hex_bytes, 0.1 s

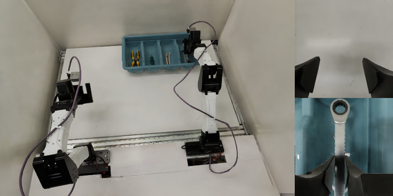R 263 909 860, -5 65 76, 100 -1 8, 19. L -357 815 446, -8 68 73, 99 0 11, 84. Camera 979, -1 88 47, 100 1 0

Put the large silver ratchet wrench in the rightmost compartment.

7C880682F800800800FFF800800800800800800000
